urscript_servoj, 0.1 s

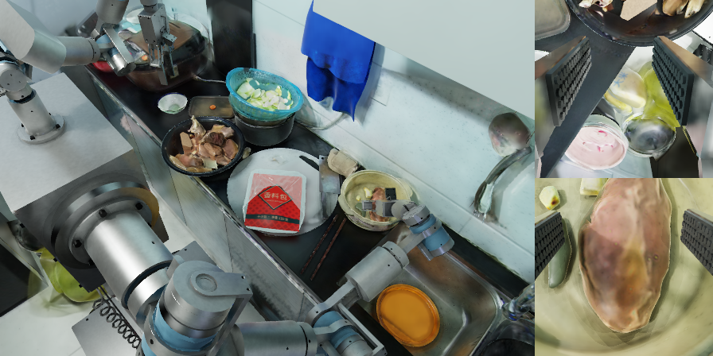R joints 144 -67 -103 -49 53 74 -54, 698 -307 42, 49 41 -77, 71 -70 8, 76. L joints -150 -70 120 -112 -73 143 -11, 401 379 297, 0 0 -100, -84 -54 0, 42. Camera -21 -562 979, 43 47 -77, 74 -67 1
servoj([2.5191, -1.1721, -1.7917, -0.8575, 0.9214, 1.2858, -0.9480]) # right
rq_move(47) # right
servoj([-2.6250, -1.2161, 2.0922, -1.9599, -1.2795, 2.4914, -0.1908]) # left
rq_move(141) # left

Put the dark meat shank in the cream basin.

servoj([2.5228, -1.1666, -1.7880, -0.8795, 0.9196, 1.3066, -0.9370]) # right
rq_move(42) # right
servoj([-2.6256, -1.2210, 2.0975, -1.9602, -1.2753, 2.4895, -0.1971]) # left
rq_move(136) # left
